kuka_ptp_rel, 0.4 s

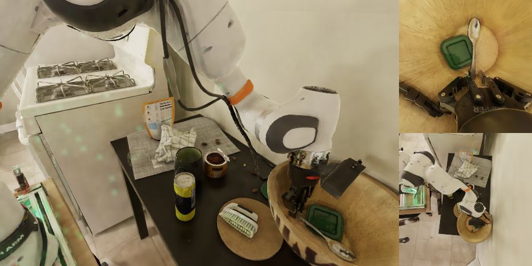R joints -15 43 -17 -97 4 142 -114, 579 -375 44, -4 -16 -99, -99 14 1, 30. Camera 131 -425 522, 60 60 -54, 72 -70 2

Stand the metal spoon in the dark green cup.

PTP_REL {A1 -0.02, A2 -0.09, A3 0.01, A4 -0.06, A5 -0.03, A6 -0.02, A7 -0.01}
GRIP(29.9)
